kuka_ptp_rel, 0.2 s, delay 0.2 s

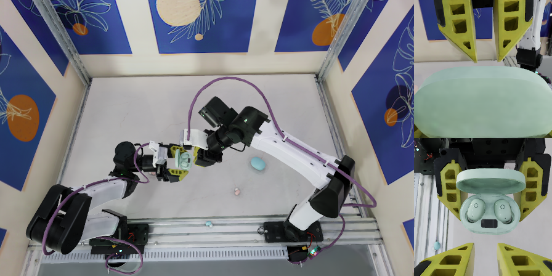R joints 52 90 91 -64 -23 -32, 179 24 249, -4 58 -81, 100 1 -4, 18. L joints -21 71 16 57 69 1, 182 63 206, -1 -100 0, -100 1 -2, 58. Camera -179 -9 961, 52 0 -86, -2 -100 -1

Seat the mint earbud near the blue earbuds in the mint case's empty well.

R: PTP_REL {A1 -0.05, A2 0.30, A3 0.21, A4 -0.22, A5 -0.25, A6 -0.29}
R: GRIP(18.1)
L: PTP_REL {A1 -0.02, A2 0.01, A3 0.04, A4 -0.08, A5 -0.02, A6 0.00}
L: GRIP(17.7)
